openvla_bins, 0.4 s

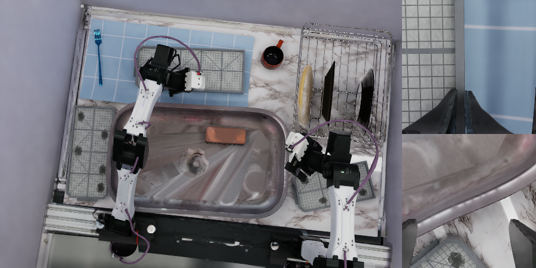R 285 72 1314, -62 -21 76, 48 -87 15, 69. L -39 -159 1490, 72 14 69, -4 99 -15, 7. Camera 1505, 0 -14 -99

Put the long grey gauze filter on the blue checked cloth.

128 128 128 128 128 128 208 128 131 135 128 128 128 0
